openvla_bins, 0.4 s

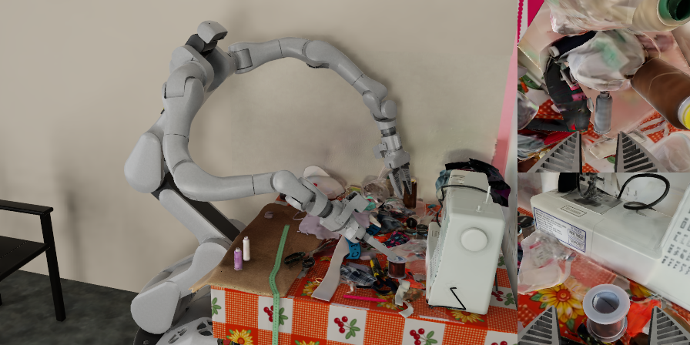R 390 239 1599, 79 53 31, 23 21 -95, 92. L 568 79 2008, 29 94 17, 82 -34 47, 36. Base. Camera 865, 0 -94 -34

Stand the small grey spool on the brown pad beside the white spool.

126 132 126 127 129 129 196 140 132 136 129 142 128 76 128 128 128
